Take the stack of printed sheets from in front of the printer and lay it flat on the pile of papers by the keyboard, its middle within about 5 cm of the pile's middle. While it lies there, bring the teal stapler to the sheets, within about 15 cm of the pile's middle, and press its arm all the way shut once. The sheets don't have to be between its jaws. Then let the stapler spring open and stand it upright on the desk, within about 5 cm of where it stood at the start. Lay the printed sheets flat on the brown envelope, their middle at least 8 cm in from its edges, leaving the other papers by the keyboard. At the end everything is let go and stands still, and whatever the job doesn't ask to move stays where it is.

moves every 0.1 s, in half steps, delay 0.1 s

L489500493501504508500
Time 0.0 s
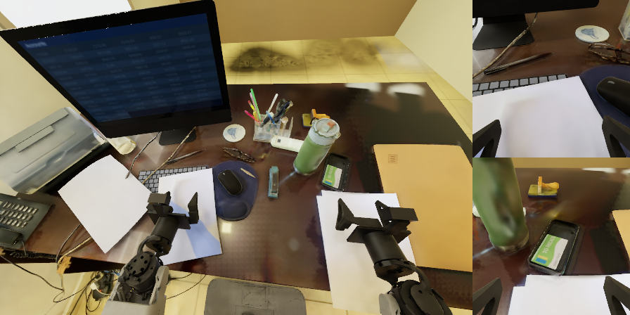C559 R572620282511534593599500489089e548612124 L447625294509538592599500490089e437612135

R504498502 L484504486501510514500
R504498502 L463506474505514526492
R504498502 L450508465505518532492
R502498502 L448512459506522536491
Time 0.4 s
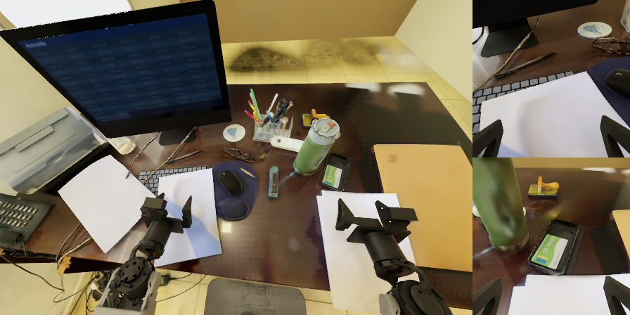C559 R572620282511534593599500489089e548612124 L441624291510536593598513485084e428610132

L448512459506522536495
L448512459504522536492
L450510459504520536494
L450510459506520536492
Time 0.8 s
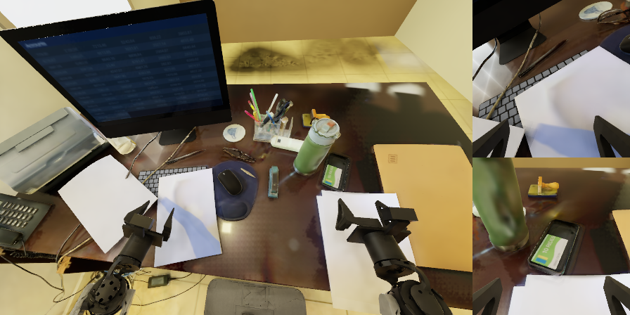C559 R572620282511534593599500489089e548612124 L430625284513535593589538473073e409601125

L451512457504522534495
L447514455504522534492
L447514457504520536494e453446469
L449516457504520536491e468452467
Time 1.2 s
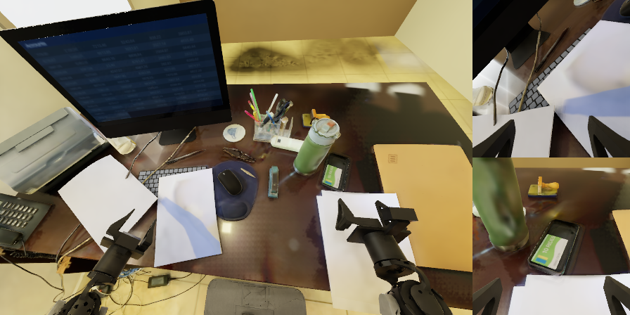C559 R572620282511534593599500489089e548612124 L419624277518533593572560465062e395590120

L449518457502518534494
L449518455501520532492
L447516455504520534495e495464468
L443516458504520536492e515478468
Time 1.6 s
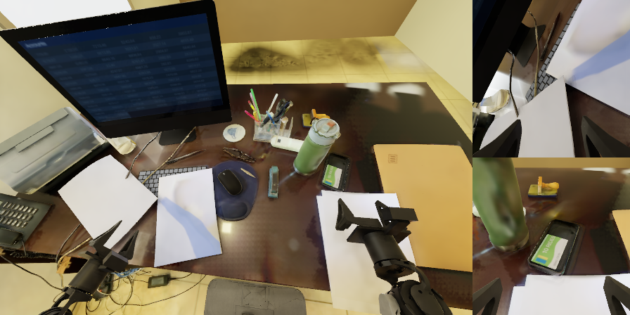C559 R572620282511534593599500489089e548612124 L408625269522534591549577459052e388580114

L445518457503516532494
L448524459503516530492
L440526462504518534495e524496479
L434526469504518534493e533512487
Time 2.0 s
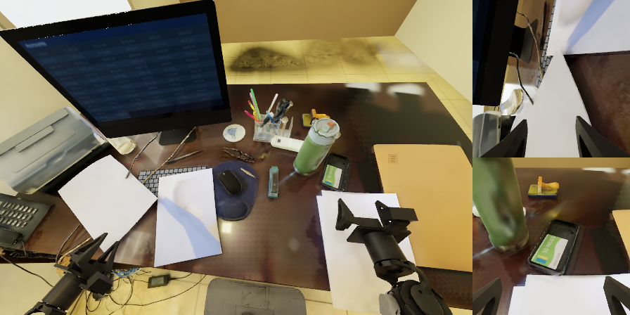C559 R572620282511534593599500489089e548612124 L397626262525536590522588459041e389575109

L437524474505516532500
L441530478503514528494
L448528483503514526500e521522506
L455522489502510522500e537538506
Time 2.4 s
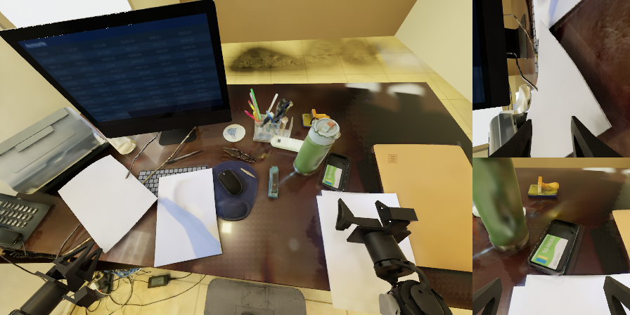C559 R572620282511534593599500489089e548612124 L385630258527539588495592461033e391576108

L477516496503502508500
L489518495500504504500
L481514494501506508500e537536510
L475514493501506510500e550546513
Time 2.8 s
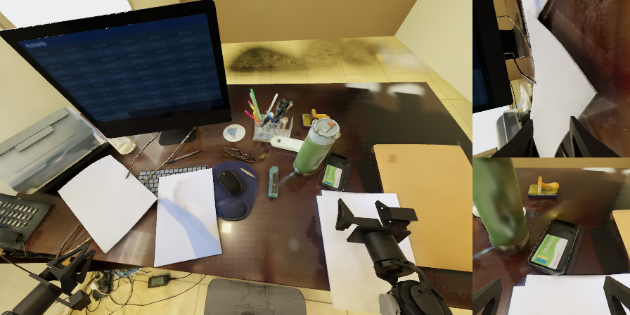C559 R572620282511534593599500489089e548612124 L379632256528539588485592464032e396581109

L480512498503502506500
L494518497500502504495
L489512495499504506500e523522510
L483510496501504506500e525524511
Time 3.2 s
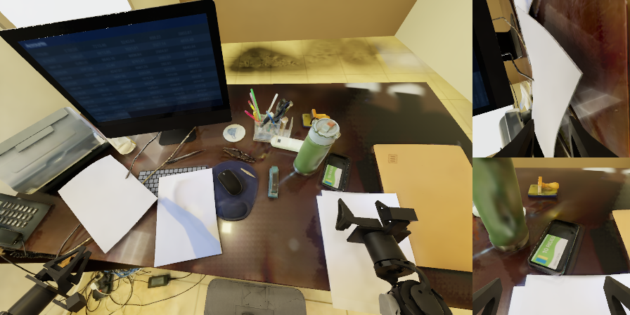C559 R572620282511534593599500489089e548612124 L376633256528540587478591465029e401586111

L484510500502500504500
L498516498
L500510496
L502506498
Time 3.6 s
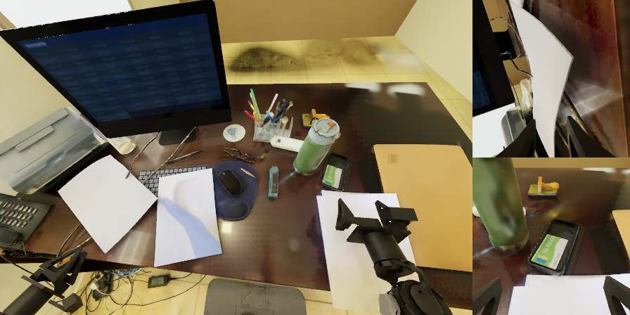C559 R572620282511534593599500489089e548612124 L373634255527540587475591466028e403588112

L502506498
L502506498
L500504498
hold
hold
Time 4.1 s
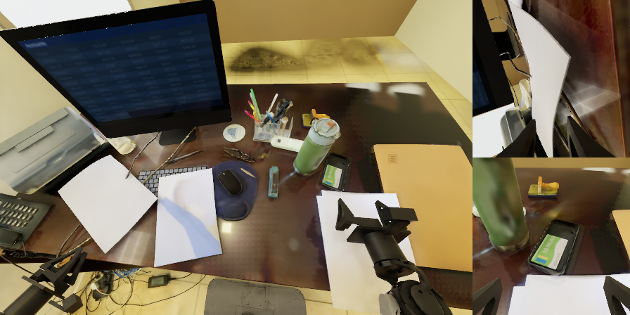C559 R572620282511534593599500489089e548612124 L373634255528540587475591466028e404588112

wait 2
L506510501504502500500
L510520503508502499500
L515530510506500499500
L516526522508498499500
L513514529506498499500e517528524
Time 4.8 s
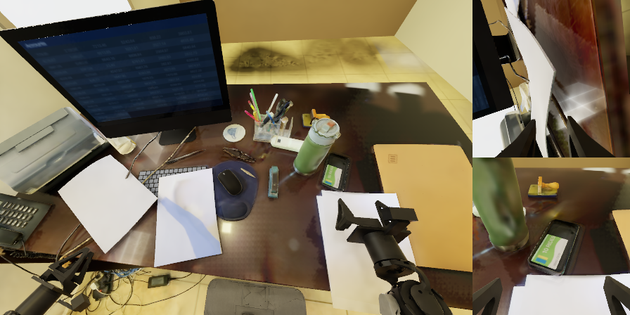C559 R572620282511534593599500489089e548612124 L375639256529537588475592469028e405590113

L509506531e511526525
L507500531
L507498531
L507500531
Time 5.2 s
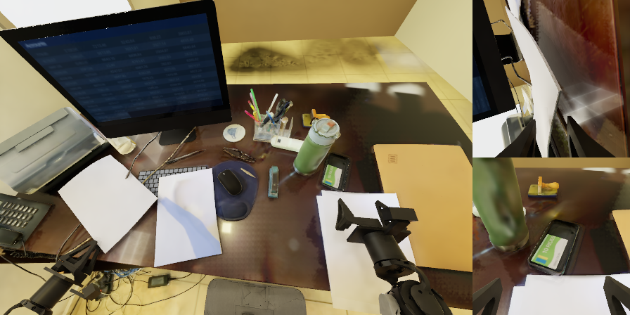C559 R572620282511534593599500489089e548612124 L377640261529535589476593471028e407594117

L507500533
L504488524510500497494
L501480514516500494494
L499474510527498491485
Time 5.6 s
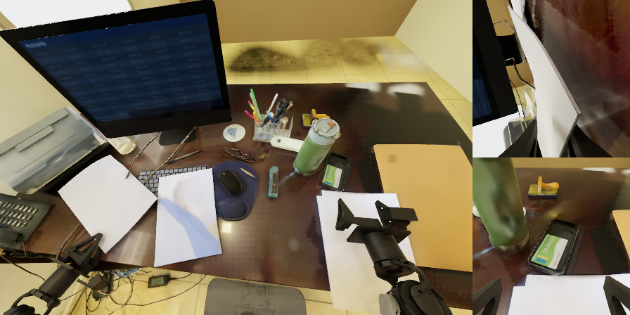C559 R572620282511534593599500489089e548612124 L379639266530531590477594475023e407597121

L501474510533498491488
L499488506521498494484e505506506
L500498504506498497491e496500502
L498498502500500500494
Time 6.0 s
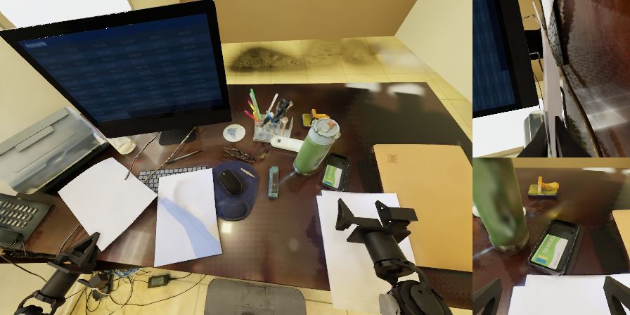C559 R572620282511534593599500489089e548612124 L379636267531515594482598490006e408598122

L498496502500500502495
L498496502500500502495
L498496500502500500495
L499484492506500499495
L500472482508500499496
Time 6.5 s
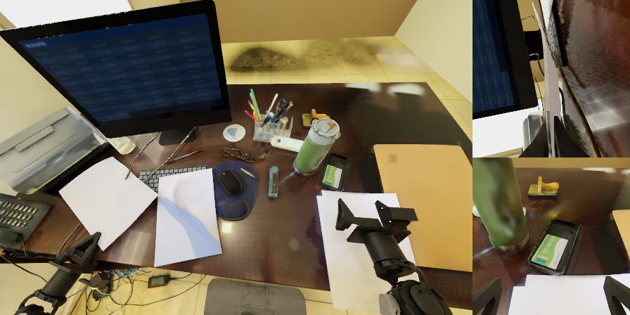C559 R572620282511534593599500489089e548612124 L380636267531515594482598491005e408598121

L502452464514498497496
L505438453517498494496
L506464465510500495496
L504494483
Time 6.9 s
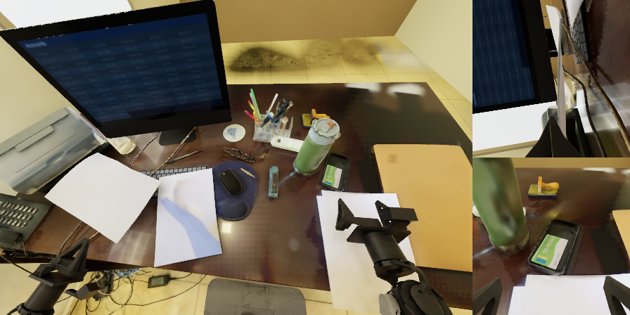C559 R572620282511534593599500489089e548612124 L380625261531505595484599500000e410595116

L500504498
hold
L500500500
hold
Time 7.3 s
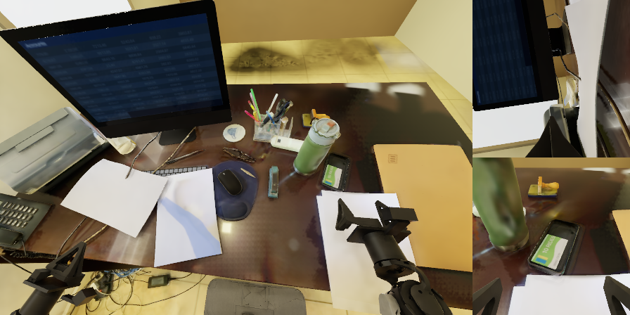C559 R572620282511534593599500489089e548612124 L380625260531504595484599501000e411594115

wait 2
L504508504492498501514
L509514505484494502507
L517518510474490503510
L524522514468488503500
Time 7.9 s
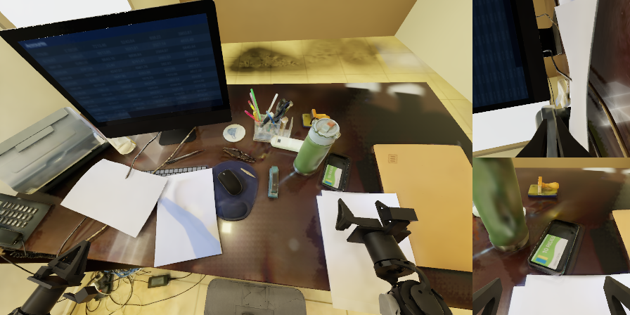C559 R572620282511534593599500489089e548612124 L380627261528514595483598491008e411594115

L519512506480492502500e537516504
L515508507484494502510e537520508
L511516509480490502509
L515514510478492502505
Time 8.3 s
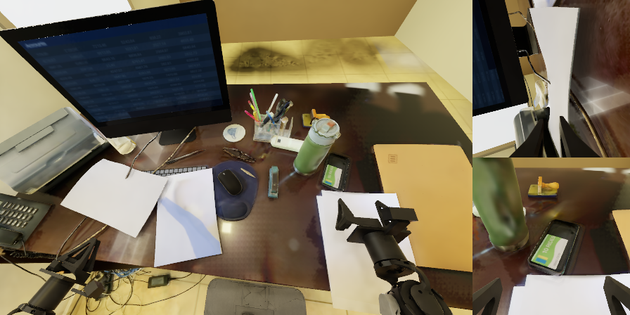C559 R572620282511534593599500489089e548612124 L383632262522532592482594472016e416596115

L511502509490496501500
L505502508492496501509e525516511
L505508506488494501509e530520515
L509508509488494501506
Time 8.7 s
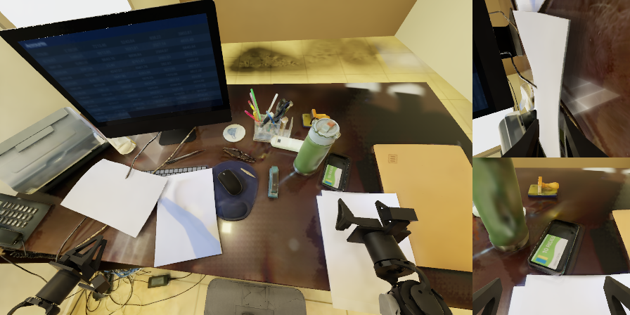C559 R572620282511534593599500489089e548612124 L385634263519542589482590461024e419598116

L515508509488494501500
L509510507486494501500
L505502506492496501500e522516514
L503498506e521514512
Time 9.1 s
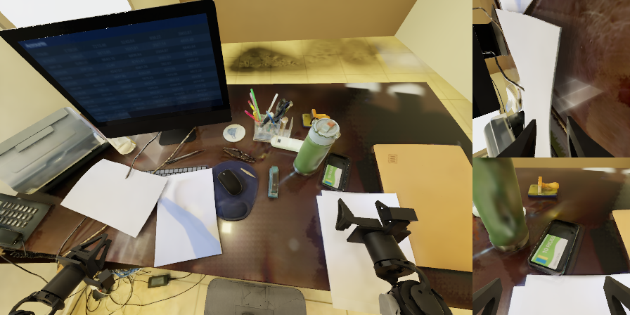C559 R572620282511534593599500489089e548612124 L387636264515550585482586452027e422600118

L504498504
hold
hold
hold
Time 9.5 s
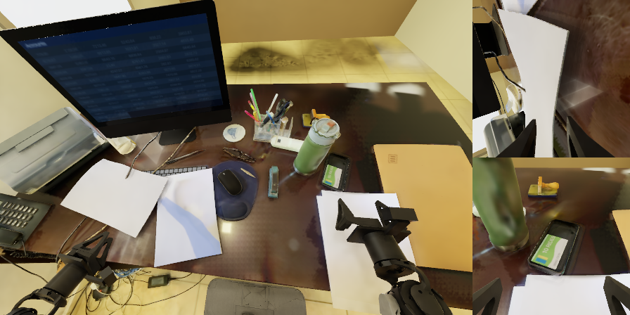C559 R572620282511534593599500489089e548612124 L388636265515550585483586453027e424602120

L499508508502496500500
L496516519504490500500
L492522535508484499500
L497526547512482497500
L499518546508488497500
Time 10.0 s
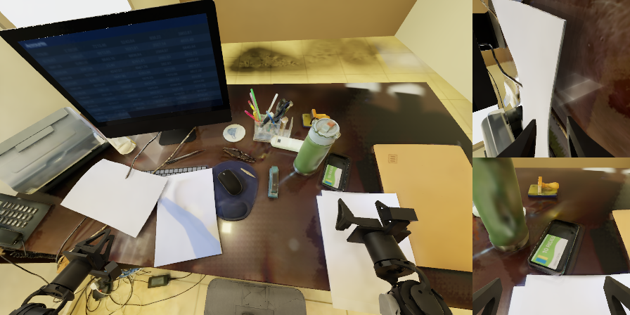C559 R572620282511534593599500489089e548612124 L386639269509548587485587454027e427604123

L500510542504494498500
L500502540
L498500540e477510527
L497500526e475504515
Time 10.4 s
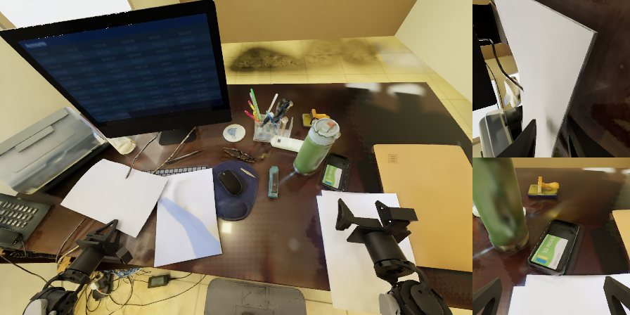C559 R572620282511534593599500489089e548612124 L387641277506545589489589456027e429608129

L497492512506500501500
L496484502514500499500
L498480500524498498490
L498480498528498497490
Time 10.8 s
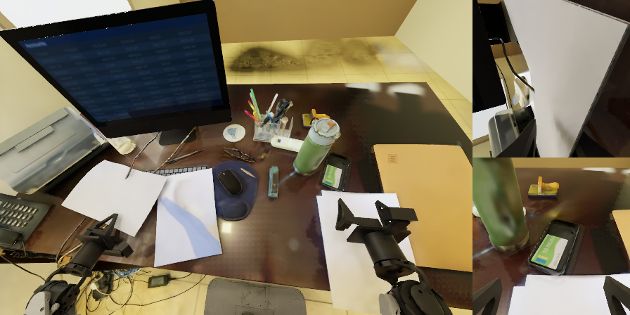C559 R572620282511534593599500489089e548612124 L387638280507538592488592463025e427609130

L500482498530498497487
L500482500532500497493e499496492
L500494498518500498486e493496493
L498506496502498500490
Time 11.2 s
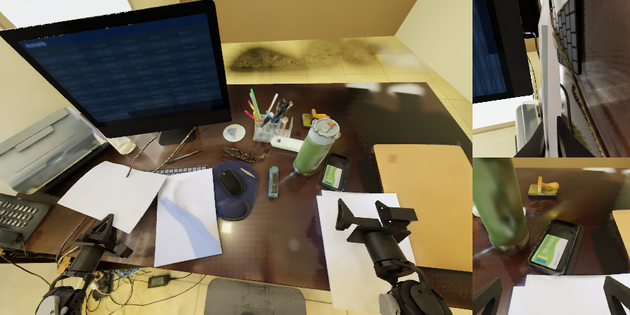C559 R572620282511534593599500489089e548612124 L387634280507518598490598483007e429608129

hold
L496494502
L498494502
L498494502
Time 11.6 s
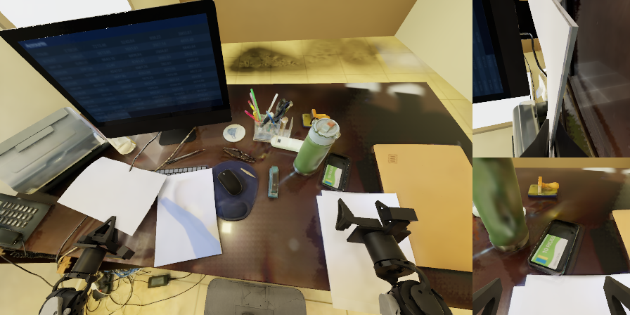C559 R572620282511534593599500489089e548612124 L387636279507519598490598482004e429608128

L498496502
L498496502
hold
hold
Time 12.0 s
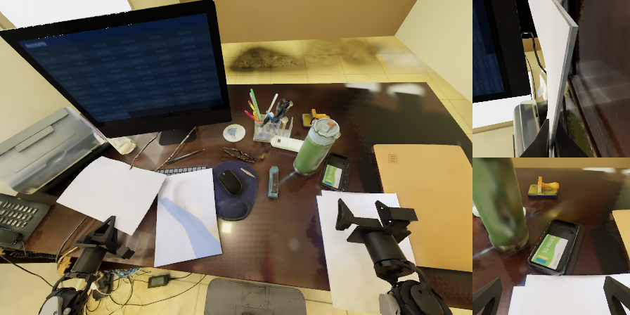C559 R572620282511534593599500489089e548612124 L387635280506518598490598483004e429608128

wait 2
L503486492504500500496
L505472485
L525456469508508499496
L545454451508514497496
L565476449502522496496e488462443
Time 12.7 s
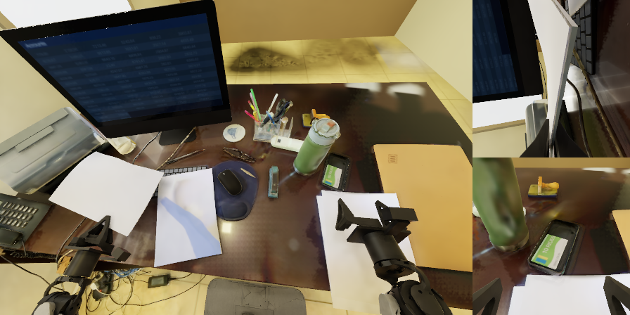C559 R572620282511534593599500489089e548612124 L390627277509512599490599488004e429606125

L570500457498526496496e481466454
L573510464498528496496
L567506467498528496496
L569504467498528496496
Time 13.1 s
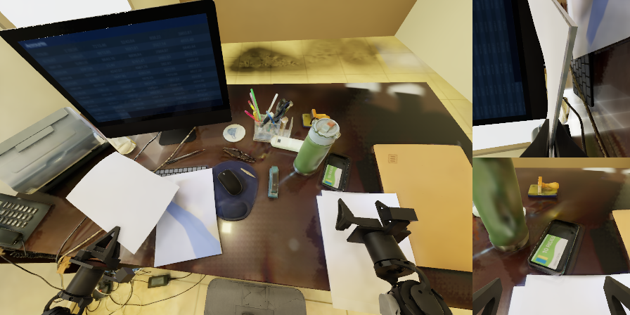C559 R572620282511534593599500489089e548612124 L403626269526511596492599490004e427600117

L567504467498528498496
L569508465498528498496
L569506465498528498496
L567504467498526498496
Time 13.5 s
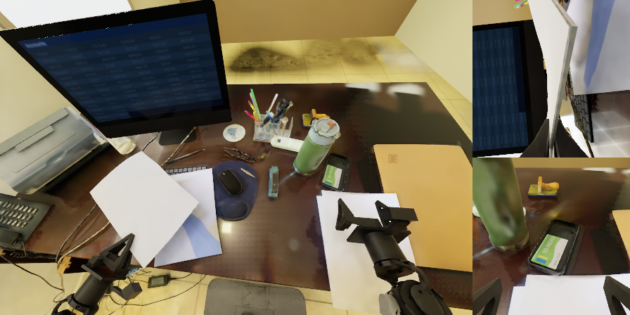C559 R572620282511534593599500489089e548612124 L416626263543511590492599492004e423596113

L567504467498526496496
L569506465498528496496e440470488
L567508465498528498496e429468491
L553530466498524500496
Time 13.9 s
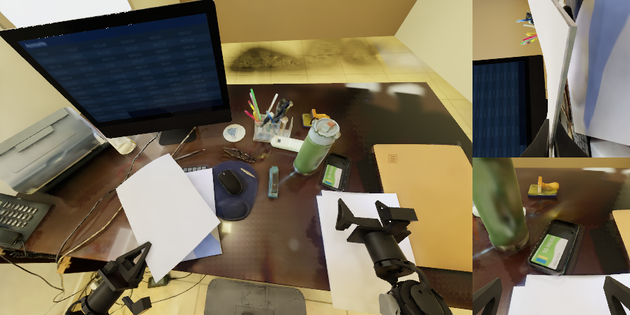C559 R572620282511534593599500489089e548612124 L431626257559510580494600493004e417593111

L541548470498516500496
L524566477496508498496e471494509
L514566482e469496511
L497540492498502502520
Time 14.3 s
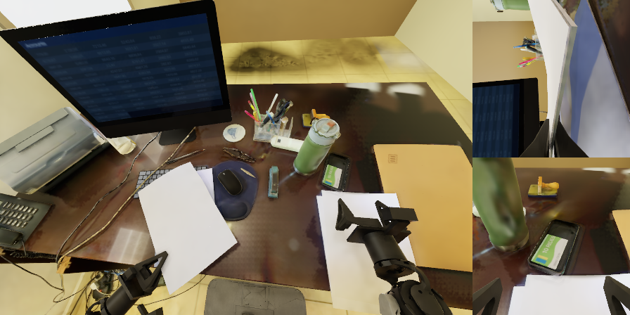C559 R572620282511534593599500489089e548612124 L439635252567509574494600493004e410590111

L492514501500500504520
L502500502500500500516
hold
hold
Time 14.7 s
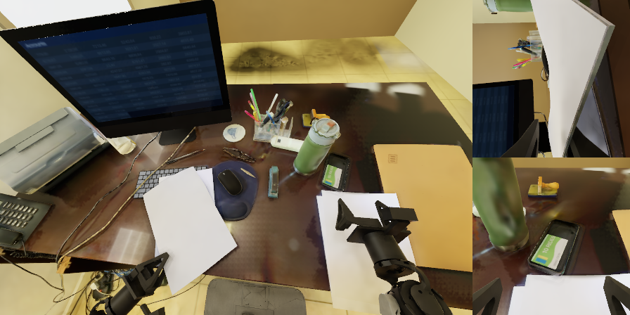C559 R572620282511534593599500489089e548612124 L438639252567510574493599493022e407590112

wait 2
L487502491
L474500485
L455498472500500500508
L440498460498500500508e454458483
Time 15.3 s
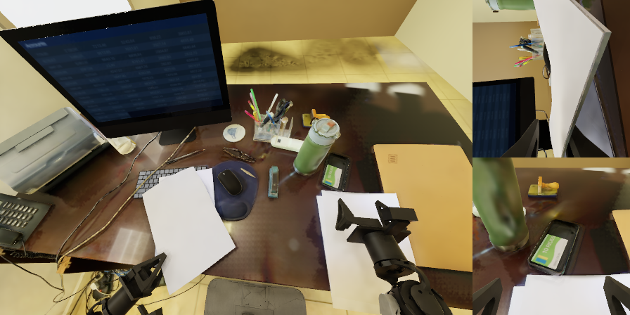C559 R572620282511534593599500489089e548612124 L435638251566509574493600494024e406589111

L459502470e461466488
L452480487498502502505
L436448503500502500505
L428446503500502500505
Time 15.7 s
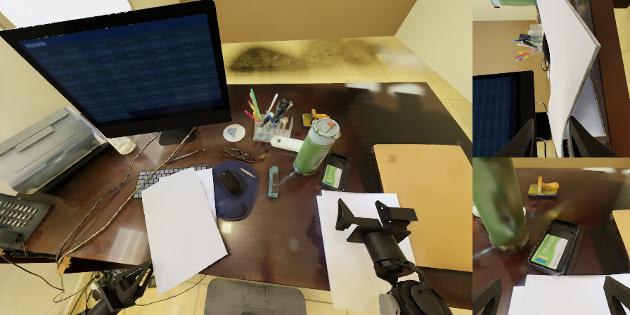C559 R572620282511534593599500489089e548612124 L425635247566510575493600493032e399582109

L429464497
L445480494
L439486492
L433488493
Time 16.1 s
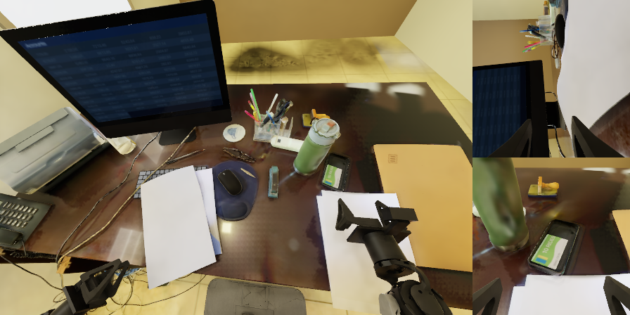C559 R572620282511534593599500489089e548612124 L411626248566509574493600494035e392578109

L431492495
L433490495
L435492495
L439494494
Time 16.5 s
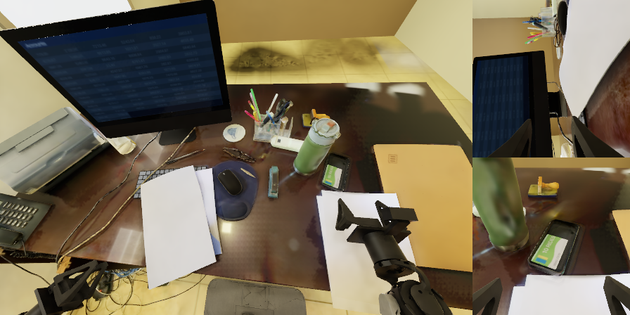C559 R572620282511534593599500489089e548612124 L398623247566509574493600494035e387575110

L459496496
L470496497
L471496495
L469498495
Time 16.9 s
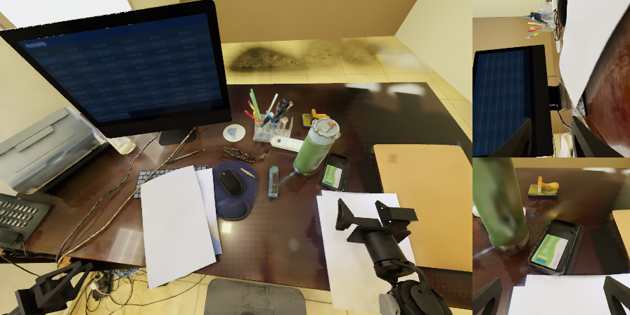C559 R572620282511534593599500489089e548612124 L390622247567510574493600493035e384574112

L472496497
L480498498
L484500498
L484500498
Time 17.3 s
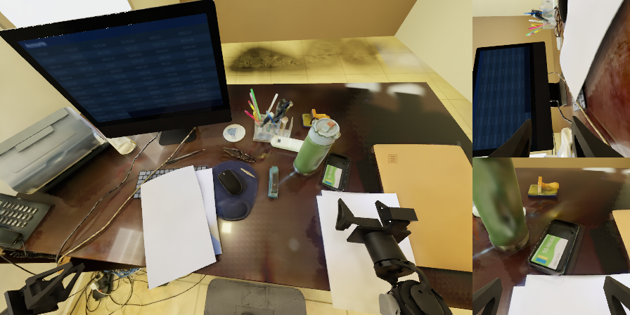C559 R572620282511534593599500489089e548612124 L385621247566510574493600493035e383573112

L484500498
L486498497
L488500497
L494500497
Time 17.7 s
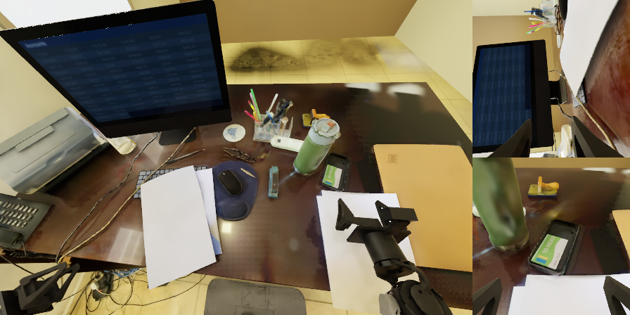C559 R572620282511534593599500489089e548612124 L382621246566510574493600493035e382573113

L498502496
hold
hold
hold
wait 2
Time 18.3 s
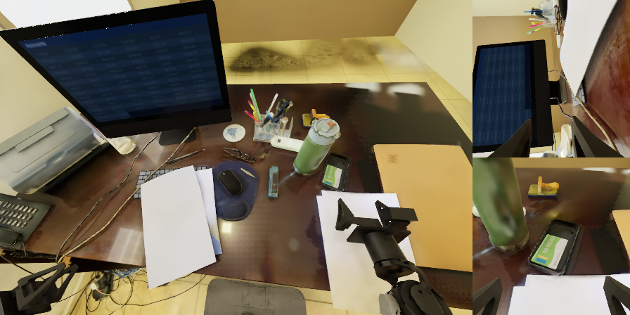C559 R572620282511534593599500489089e548612124 L381621246567510574493600493035e382573113

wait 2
R496500502e502502502
R483498514500502504500e505506512
R463496528501502508500e511510525
R438494543499500510500e518516538
R429496550497502510500e525518548
R417496551497502510500e530520555
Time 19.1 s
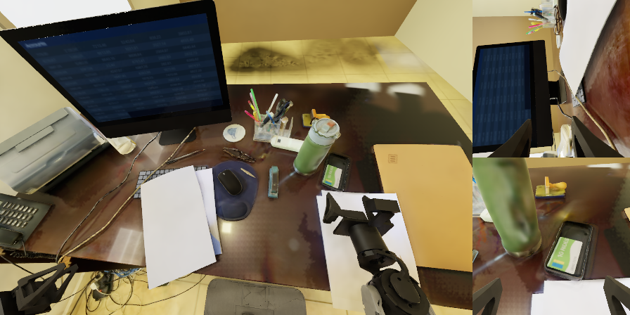C559 R563620287511536593599505486089e550614129 L381621246567510574493599493035e382573113

R406500546493500509500e532520561
R401504538491500507500e535518563
R403506530488498503500e537516567
R406512522486496499500e537514567
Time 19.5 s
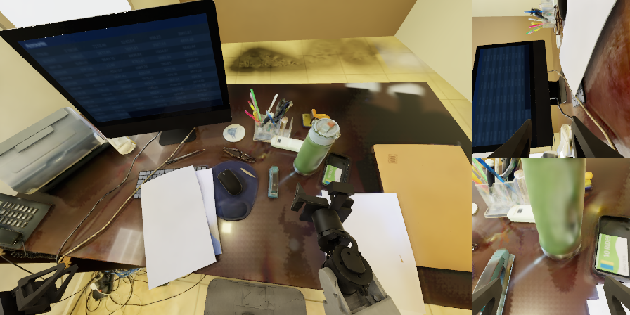C559 R543621294510542590598511484089e556618139 L381621246567510574493599493035e382573113

R417516513483496494500e537510565
R426516504485496491500e534508561
R438514498487496489500e534506553
R453514495489496489500e529502543
